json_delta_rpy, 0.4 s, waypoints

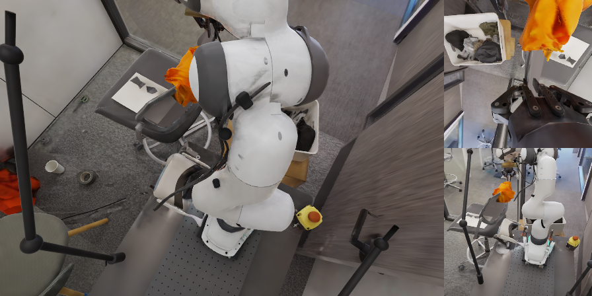R 509 372 508, 0 0 -100, -29 96 0, 22. Camera -97 3 1165, 31 17 -93, 48 -88 0

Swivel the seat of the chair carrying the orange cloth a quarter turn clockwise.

{"arm": {"position": {"x": -57.5, "y": -19.7, "z": 0.0}, "rotation": {"roll": 0.0, "pitch": 0.2, "yaw": -12.3}, "grip": 0.00}}
